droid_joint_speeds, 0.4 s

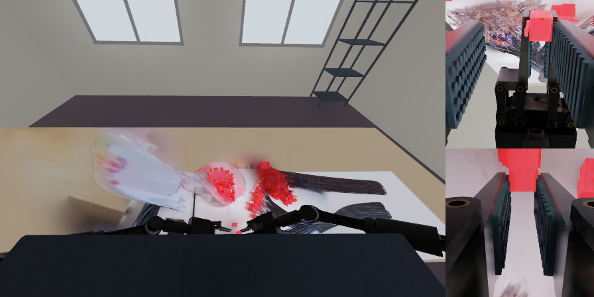R joints -55 37 -89 107 28 -89, 310 -124 55, -1 63 -78, 100 5 3, 13. L joints 60 57 -78 43 -23 114, 292 -43 93, 0 -84 -54, 100 0 0, 36. Torso joints 404. Base. Camera 105 -2 893, 70 -2 -72, -1 -100 2

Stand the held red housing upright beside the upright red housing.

[-0.09, -0.07, -0.01, 0.39, -0.05, -0.39, 0.89, 0.00, 0.01, 0.00, 0.02, 0.00, -0.02, 0.56, 0.000, 0.000, 0.000, 0.000]
